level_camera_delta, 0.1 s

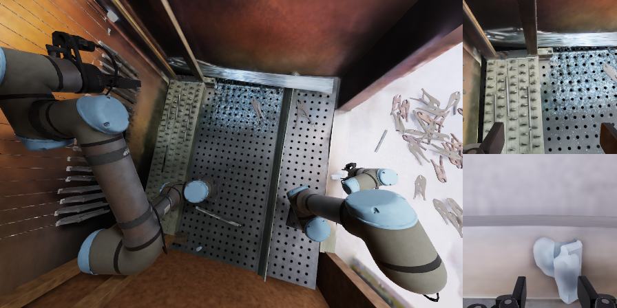R 584 1044 -19, 1 100 1, -17 1 -99, 52. L -421 447 314, 12 88 47, 97 0 -25, 88. Camera 1160, -13 99 11, 99 13 0

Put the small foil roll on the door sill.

R490458509500500499501
